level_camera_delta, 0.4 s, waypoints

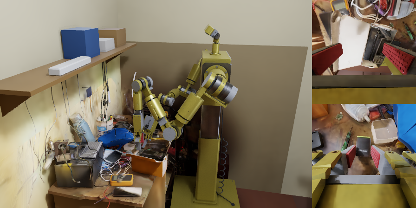R -100 898 1658, -38 82 -43, -76 0 66, 36. L -87 743 1353, 4 100 -2, 14 2 99, 83. Camera 928, 0 34 94, 100 0 0

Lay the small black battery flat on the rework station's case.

R499456501500500500494 L500500500500500500500
